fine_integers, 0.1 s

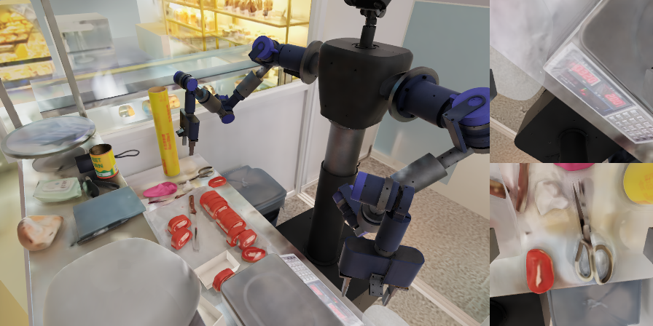R 452 -487 216, 15 -5 -99, -11 -99 3, 90. L 417 476 265, 3 0 -100, 68 -74 2, 90. Camera 897 658 948, -46 -68 -56, -83 56 0
45174,-48742,21628,30895,-1642,2299,8950,41691,47567,26497,29158,11383,374,8961

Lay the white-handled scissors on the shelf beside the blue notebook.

45969,-49395,18206,30565,-2436,3485,8950,41691,47567,26497,29175,11362,403,8961
